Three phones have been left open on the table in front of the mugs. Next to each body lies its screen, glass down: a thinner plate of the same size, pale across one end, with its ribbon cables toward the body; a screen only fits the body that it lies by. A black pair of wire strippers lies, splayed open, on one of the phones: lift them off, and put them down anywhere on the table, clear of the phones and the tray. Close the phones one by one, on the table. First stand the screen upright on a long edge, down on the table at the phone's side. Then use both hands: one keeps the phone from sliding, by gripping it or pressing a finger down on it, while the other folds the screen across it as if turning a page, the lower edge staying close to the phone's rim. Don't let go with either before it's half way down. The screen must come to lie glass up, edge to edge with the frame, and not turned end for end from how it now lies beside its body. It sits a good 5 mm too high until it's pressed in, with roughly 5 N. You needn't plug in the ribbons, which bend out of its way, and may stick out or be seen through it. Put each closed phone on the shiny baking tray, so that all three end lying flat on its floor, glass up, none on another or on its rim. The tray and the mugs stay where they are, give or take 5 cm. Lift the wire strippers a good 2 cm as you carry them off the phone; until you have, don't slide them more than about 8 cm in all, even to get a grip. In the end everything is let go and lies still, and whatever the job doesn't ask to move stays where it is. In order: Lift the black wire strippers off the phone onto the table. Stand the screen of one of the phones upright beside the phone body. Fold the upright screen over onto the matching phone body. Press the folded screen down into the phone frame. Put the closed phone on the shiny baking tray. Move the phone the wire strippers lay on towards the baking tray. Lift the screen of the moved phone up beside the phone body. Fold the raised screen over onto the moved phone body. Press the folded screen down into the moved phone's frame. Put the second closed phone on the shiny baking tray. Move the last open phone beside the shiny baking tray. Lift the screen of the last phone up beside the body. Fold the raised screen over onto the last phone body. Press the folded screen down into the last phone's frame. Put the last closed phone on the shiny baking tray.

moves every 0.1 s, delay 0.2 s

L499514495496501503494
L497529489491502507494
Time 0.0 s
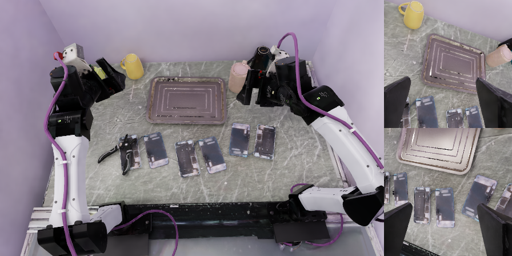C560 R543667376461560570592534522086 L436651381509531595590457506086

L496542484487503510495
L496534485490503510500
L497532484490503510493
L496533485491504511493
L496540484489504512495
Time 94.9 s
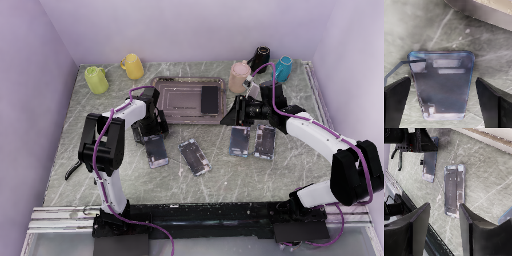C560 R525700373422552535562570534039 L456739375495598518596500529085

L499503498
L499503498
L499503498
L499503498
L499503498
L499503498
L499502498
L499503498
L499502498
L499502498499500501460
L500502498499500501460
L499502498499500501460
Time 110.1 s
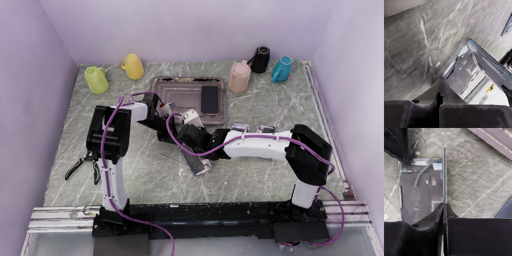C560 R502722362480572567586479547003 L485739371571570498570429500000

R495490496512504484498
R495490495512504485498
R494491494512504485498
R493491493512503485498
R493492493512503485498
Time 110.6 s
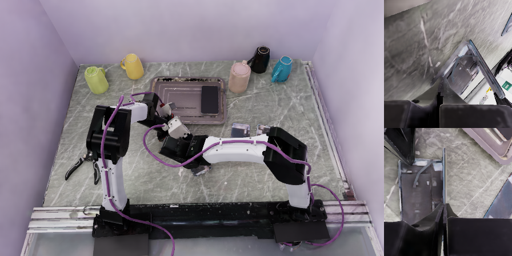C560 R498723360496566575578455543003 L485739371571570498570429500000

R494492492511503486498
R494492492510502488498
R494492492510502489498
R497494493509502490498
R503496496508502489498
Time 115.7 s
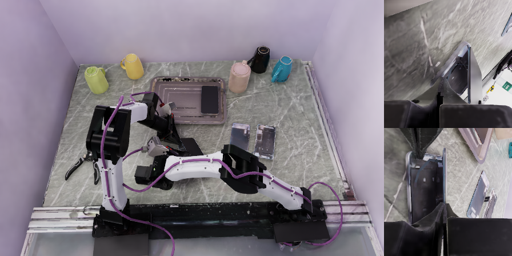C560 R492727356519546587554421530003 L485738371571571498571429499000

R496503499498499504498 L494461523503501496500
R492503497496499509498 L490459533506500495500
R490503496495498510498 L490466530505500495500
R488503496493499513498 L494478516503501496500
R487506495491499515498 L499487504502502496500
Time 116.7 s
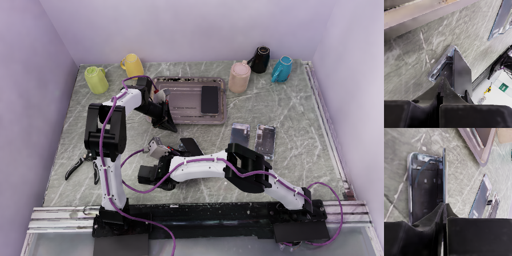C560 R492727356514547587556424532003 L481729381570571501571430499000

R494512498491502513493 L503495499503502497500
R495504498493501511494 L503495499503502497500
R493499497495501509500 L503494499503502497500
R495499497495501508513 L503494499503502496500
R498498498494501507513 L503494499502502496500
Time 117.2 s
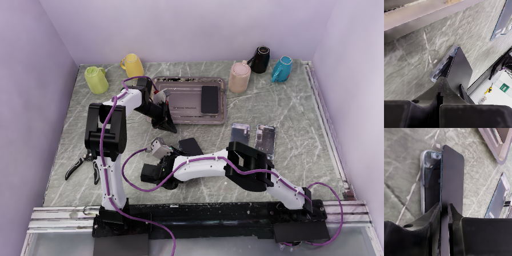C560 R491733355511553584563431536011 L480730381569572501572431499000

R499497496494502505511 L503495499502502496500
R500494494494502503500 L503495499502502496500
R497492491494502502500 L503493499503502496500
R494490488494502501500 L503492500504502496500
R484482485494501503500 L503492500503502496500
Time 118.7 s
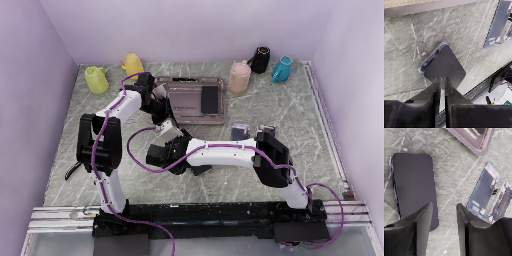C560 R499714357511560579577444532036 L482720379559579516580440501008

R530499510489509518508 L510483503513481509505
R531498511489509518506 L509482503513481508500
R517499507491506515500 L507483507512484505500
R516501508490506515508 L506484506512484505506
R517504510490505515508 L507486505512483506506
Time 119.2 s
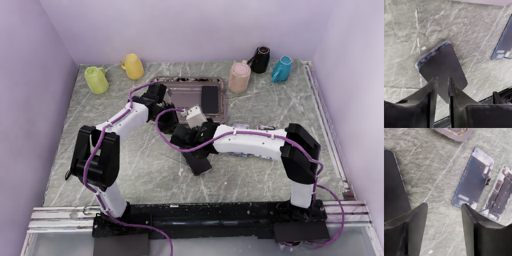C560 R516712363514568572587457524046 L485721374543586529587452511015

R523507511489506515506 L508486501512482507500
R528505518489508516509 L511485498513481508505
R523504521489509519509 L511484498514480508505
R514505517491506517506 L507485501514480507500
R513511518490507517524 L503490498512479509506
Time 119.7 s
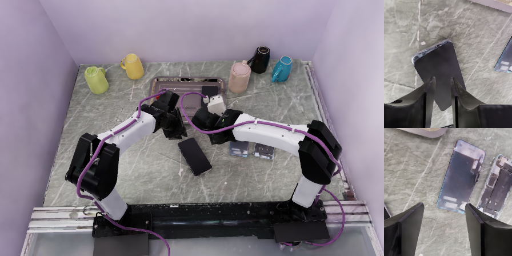C560 R529713370516575564594469514058 L488721370528588539591462520023

R510515520489507518523 L499495494511478512505
R506514517490506517517 L496496495509480510500
R507514523491508518500 L500498491510481512505
R504517526491508518500 L502499492510480512505
R500517523491506516500 L502499495510482511500
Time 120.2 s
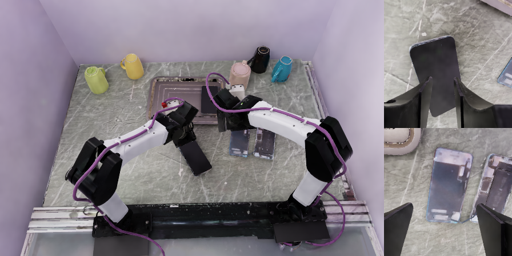C560 R540716379515582555598482499084 L492722365509587549591474531030

R503518524491507515500 L507499495509485510506
R500513522493506514500 L508493501510487507505
R497506522496506515500 L510488504511489505500
R497503523497506514500 L510488504511491504500
R492502517498504512500 L507488504509492503500
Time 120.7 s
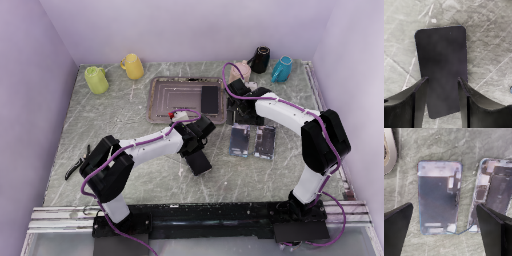C560 R548722386514588545599490487084 L494726360490584553590486541039

R488501512499501511500 L505491505507493503500
R485501507499500509500 L503493506506493503500
R485500506499499509500 L503496505506494504500
R486500505499499508500 L504497503505495504500
R487500505499499508500 L505496503506495503500
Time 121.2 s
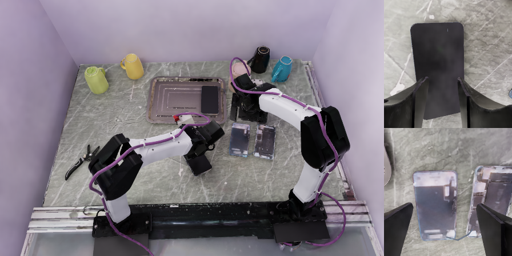C560 R551723389513590542598494483084 L497728359483582555589489544039

R487500505499499507500 L505495504506495503500
R487500504499499507500 L504494505506496503500
R488500504499500507500 L504492506506496502500
R487500504499499507500 L502490507506497501500
R487500504499499507500 L502488508506497500500
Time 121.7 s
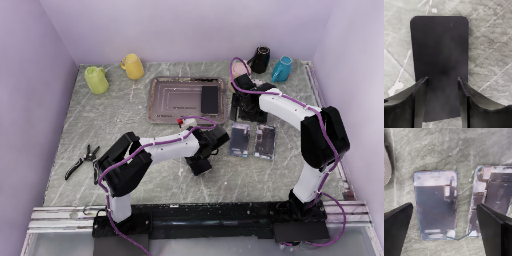C560 R551723389513590542598494483084 L498731357477581554589494546039

R488500504499500507500 L503487508506497499500
R491500504500500505500 L503487508506497499500
R494500503500500504500 L503487508506497499500
R497500503 L503489507506498499500
R499499503 L501492504504499500500
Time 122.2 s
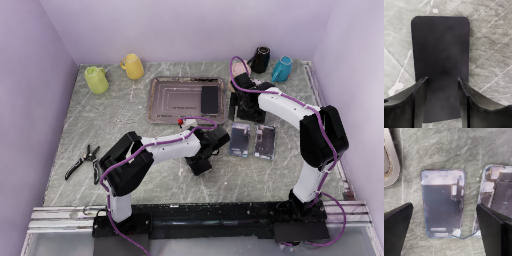C560 R548723389508591541599498484084 L498731357476580555588494547039

R500500502 L500496501
L500497500
L501498500
L501498500
L501498500
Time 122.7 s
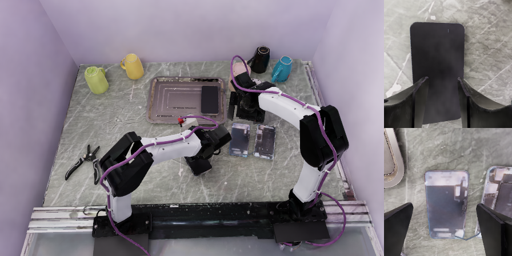C560 R547723390506591541599501483084 L498729359475578557587493548039

L501498500
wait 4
L500506499499500501500
L499514498498500502500
L498518498497500503500
L497521497496500504500
L497524497496500505500
L496525496496500505500
L496523496496500505500
L496522497496500504500
L497523495495500504500
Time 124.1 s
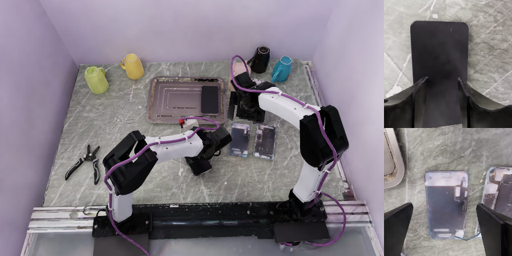C560 R548723390507591542599501483084 L497732358473578556588496548039

L497524493495500503500
L497525491494500503500
L497525489493500502500
L497529486491500502500
L496531484489500502500
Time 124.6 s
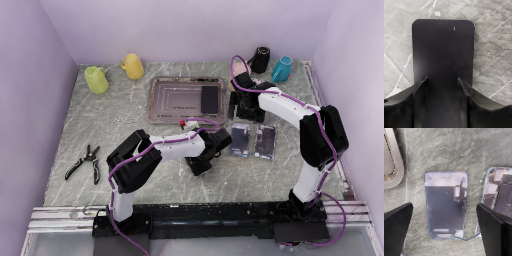C560 R548723390507591542599500483084 L497735358470579554588500548039

L496534482488500502500
L496533482488500502500
L495535481487500502500
L495537480487500503500
L494539478486500503500
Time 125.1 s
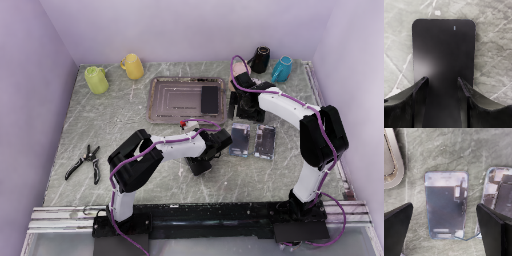C560 R548723390507591542599500483084 L497736358470579554588500548039

L493538477485500503500
L492540477485500503500
L492540477485500503500
L492539477485500503500
L492539477485500503500
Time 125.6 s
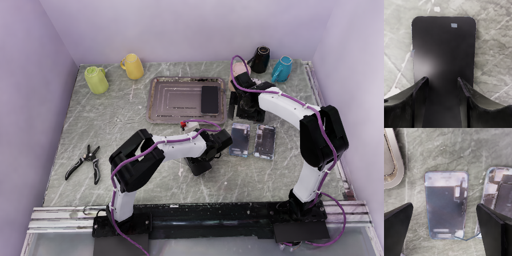C560 R548723390507591542599500483084 L497737357470579553588501548039

L492539477485500503500
L492539477485500503500
L493539477485500503500
L493539477485500503500
L493539477485500503500
L492539477485500503500
L492539477485500503500
L496518490493500502500
L499496503502500500500
L502479511507499498500
L505463518512498496500
L506457519513499494540
L505457515512499493540
L500476508508500496536
L498493503504501499509
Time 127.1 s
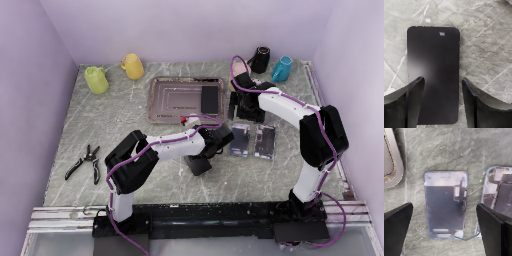C560 R548723390507591542599500483084 L500728361474576559587492548064

L495504501501501501505
L493509498500502503500
L493513496498502503500
L493517494497502503500
L494517495497501503500
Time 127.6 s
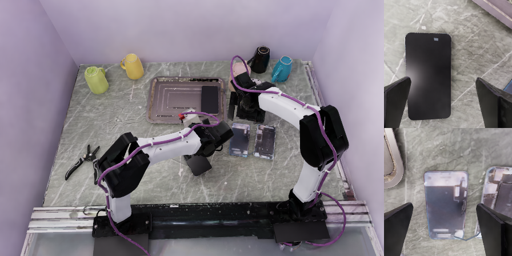C560 R548723390507591542599500483084 L500723362476574563587488548085

L495519494496501502500
L495521493495501502500
L495523492494501503500
L496525491494501503500
L496527490493501502500
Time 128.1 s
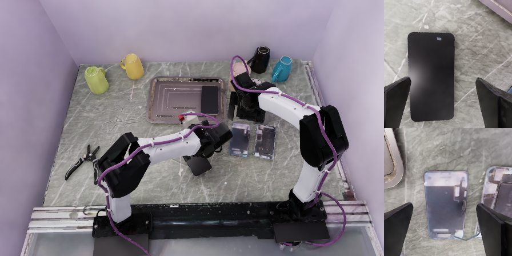C560 R548723390507591542599500483084 L499725362476574562587489548085

L496530489492501503500
L496531489491501503500
L497529490492501502500
L496525491493501502500
L496522492494501502500
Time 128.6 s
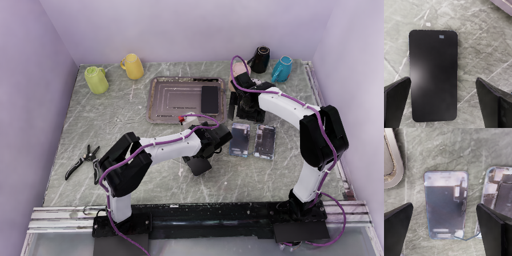C560 R548723390507591542599500483084 L499727361475576561587491548085

L496521492495501502500
L496521492495501502500
L496521492495501502500
L497518494495500502500
L499512496496500501500
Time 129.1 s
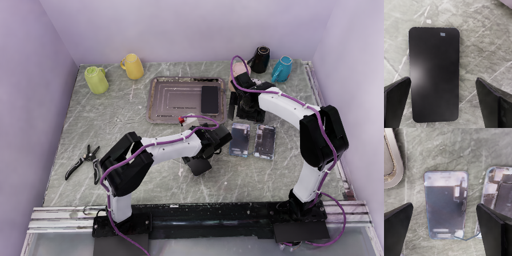C560 R548723390507591542599500483084 L498729360475577559588492547085

L500505499
L501500500
hold
L500498500
L499498500
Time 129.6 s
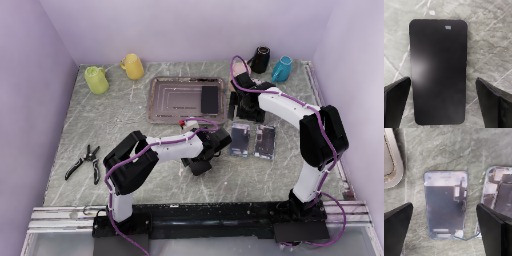C560 R548723390507591542599500483084 L498733358475579556588495547085

L499498500
L499498501
hold
L500498501
L500498501
L501498501
L501498501
L501498501
L501498501
L501498501
L501498501
L501498501
L500502500500500501500
L499506499500500502500
L499506500
L497509500499500503500
L496512500498500504500
L496513499498500504500
L496515498498500505500
L496515498498500504500
L496515498498500504500
L496512499498500504500
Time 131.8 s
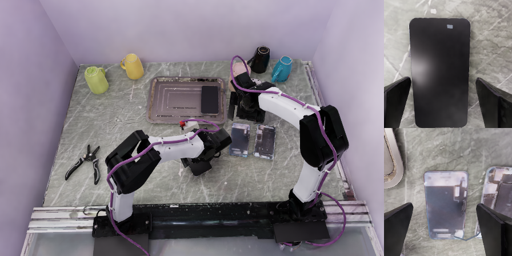C560 R548723390507591542599500483084 L498735358473579555588497547085

L496510499499500503500
L497508499499500503500
L497507499
L497507499
L497507499
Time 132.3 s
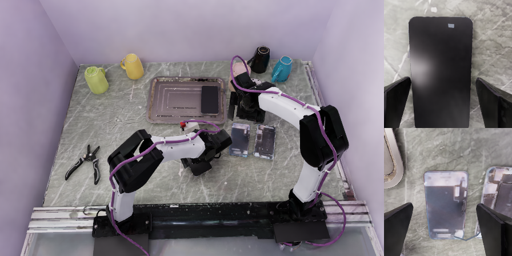C560 R548723390507591542599500483084 L498737358472579554588498547085

L497506499
L497504500
L498501500
hold
hold
L498500500500500501460
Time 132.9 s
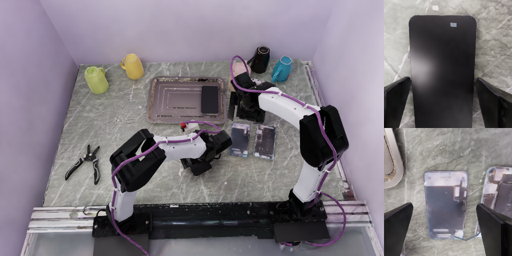C560 R548723390507591542599500483084 L497738358471579554588500547085

L498500501500500501460
L498500500500500501460
L499500500500500501460
L499500500500500501460
L502488502502500497490
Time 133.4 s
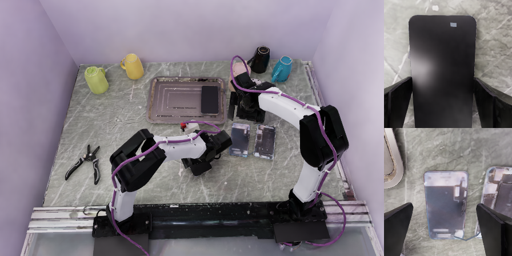C560 R548723390507591542599500483084 L497738358471579554588500547078

L505476504505500494490
L506466504506502492490
L506456504506504491490
L509444516506507491490
L511440526505510491490
L509455539503511494490
L508468549503511495490
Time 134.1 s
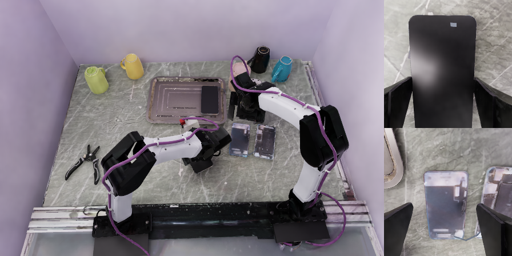C560 R548723390507591542599500483084 L498730359477578558590495544078

L507480551502512495490
L511486538502511495490
L515488539503512494490
L515486543503513494490
L514482551504513493490
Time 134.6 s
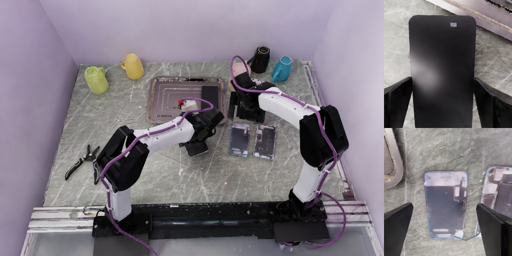C560 R548723390507591542599500483084 L495725373480578559593498535078

L512481560505513492490
L511481560506514493490
L512482557506515493490
L513483557506515493490
L513482559506516493490
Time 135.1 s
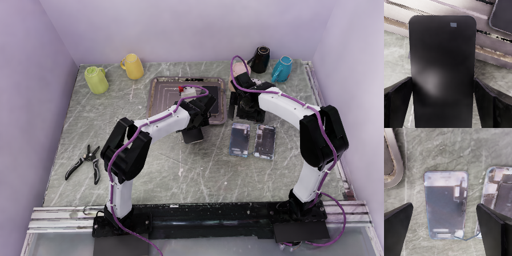C560 R548723390507591542599500483084 L493725386484579560596500526078

L513482559507515493490
L512482560507515493490
L511482560508514493490
L511481559508514492490
L510481559508513492490
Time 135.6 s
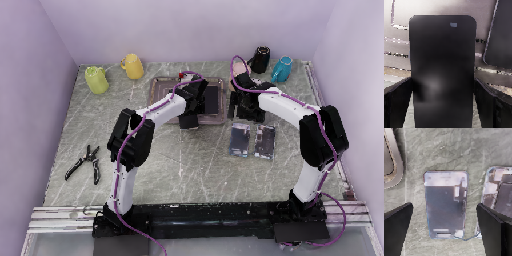C560 R548723390507591542599500483084 L490727405491579560599502512078

L509481555508511493490
L509481550508510493490
L509481540507509493490
L510486529505507494490
L511489521505506494490
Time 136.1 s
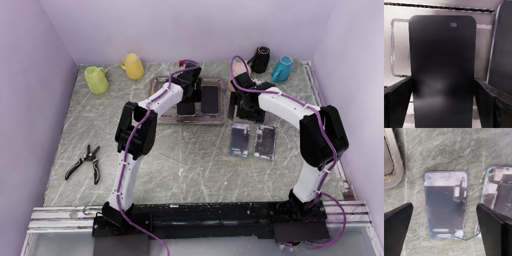C560 R548723390507591542599500483084 L489729420496578562600502504078

L512491517504505494490
L512490515504505494490
L512489517505504493490
L511487518505504493490
L511485518506503493490
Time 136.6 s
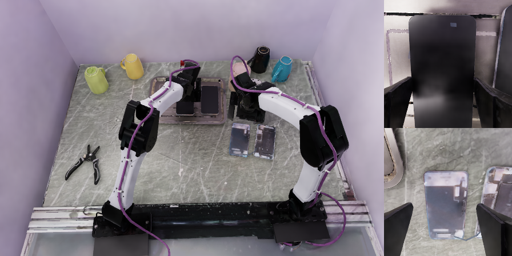C560 R548723390507591542599500483084 L488734424496580560600505500078

L511484519506503492490
L511482518506503492490
L511479518507502492490
L511479518507502492490
L510479517507502492490
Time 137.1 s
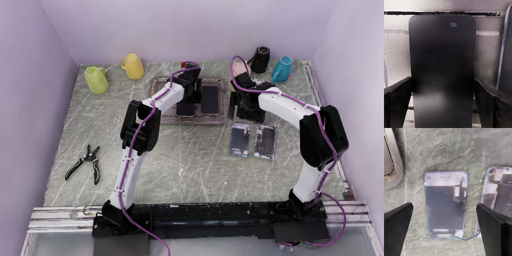C560 R548723390507591542599500483084 L488737424496581559600505499078

L510479517507502492490
L510479517507502492490
L510480516507502493490
L509482514506502494490
L507487509505501496490
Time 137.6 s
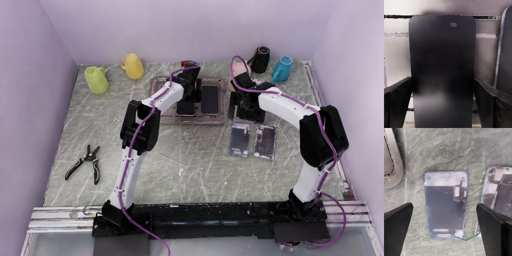C560 R548723390507591542599500483084 L489736426499580560600503498078

L504492504503501498490
L502496501
L500497499
L499498498
L499498498
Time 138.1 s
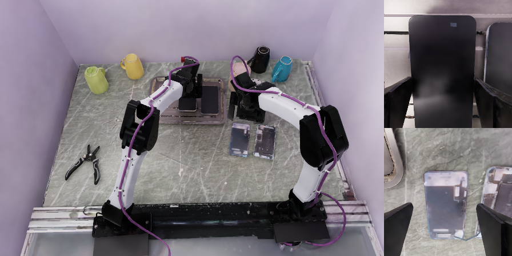C560 R548723390507591542599500483084 L491733429503577564600499497078

L499499498
L499499498
L499499498
L499499498
L499499498
L499499498
L499498498
L500497499
L500496500
L500495500
L500495500
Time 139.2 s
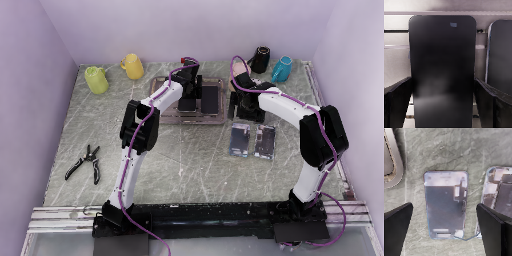C560 R548723390507591542599500483084 L491734429503578563600499497078

L500496500
L500497500
hold
hold
L500502500
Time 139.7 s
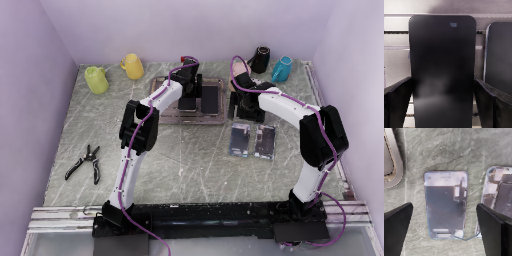C560 R548723390507591542599500483084 L491732429503577564600499497078

L500502500
L500506499499500501490
L499509499498500501490
L499509499
L498512499
L499515498497500501490
L499516498497500501490
L499518498496500502490
L499521497496500502490
L499522497496500502490
L498522497496500502490
L498522497496500502490
L498522497496500502490
L499522497496500502490
L499522497496500502490
L499521497496500502490
L498520498496500502490
L499514498497500501490
L500504500
L500497501
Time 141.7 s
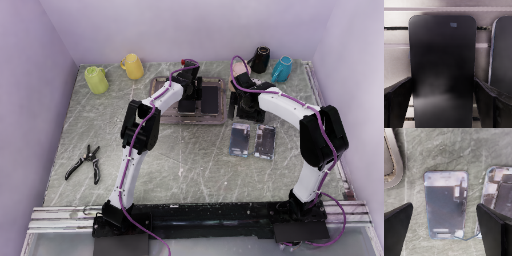C560 R548723390507591542599500483084 L490737428502579561600500497078

L500497501
L500497501
L500498501
L500498500
L500497501
L500497501
L500498501
L501498501
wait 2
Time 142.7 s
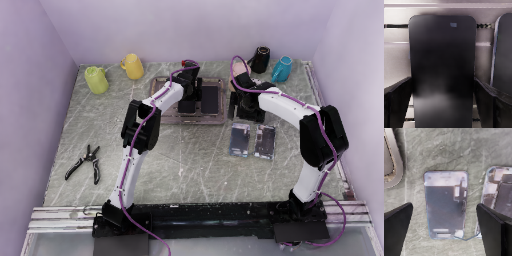C560 R548723390507591542599500483084 L490737428502580561600500497078

R514495496506500502500 L501499501501500500514
R527490492512499504500 L501499501501500500508
R535485491516498505500 L501499501501500500507
R535483496517499505500
R529490500515500505500
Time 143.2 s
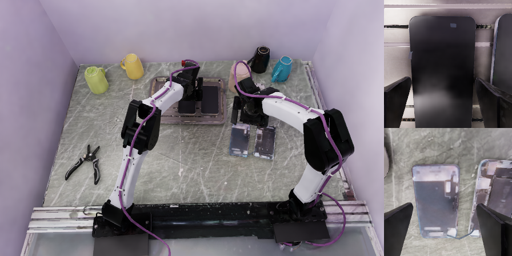C560 R553725385507590542598500483084 L490737428502579561600500497085

R529504494510500503500
R524510493505500502500
R519516494501500500500 L499500499
R513521497498499500500
R513530494495499499500
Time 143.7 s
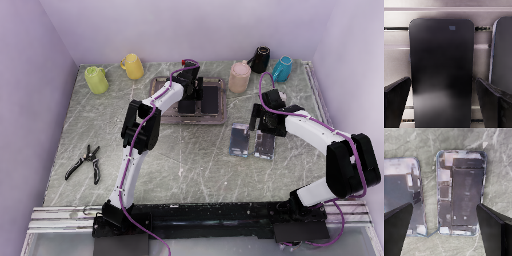C560 R567725378507586550598504479084 L491737428502579562600500497085

R510526495495499499500
R505518500497499499500 L500486501502500499500
R499507506 L501471503505500498500
R498501509502499501500 L502464503506500497500
R498501508 L502458504507500496500
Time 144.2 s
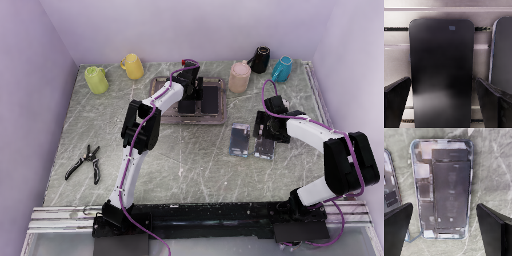C560 R572733375510589545597501477084 L491737428502579562600500497085

R498501508 L506452505508501494500
R498500508502499501500 L509450505508502493500
R498500509 L504447497508504488500
R497500509502499501500 L500443490508506483500
R497500509502499502500 L498450489507506484500
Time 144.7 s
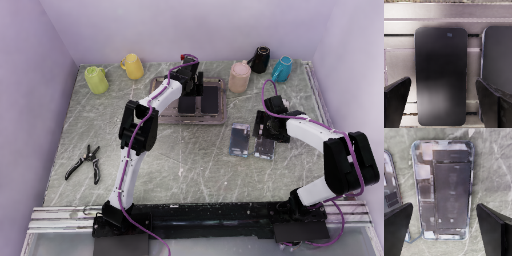C560 R572733375509589545597501477084 L491728430504575566600497496085

R497500509502499502500 L490456484506506484490
R497500509503499502500 L485467480503506484490
R498500509 L480481467499507485492
R498500508 L485484473498507487500
R499500505 L486479473500507486493
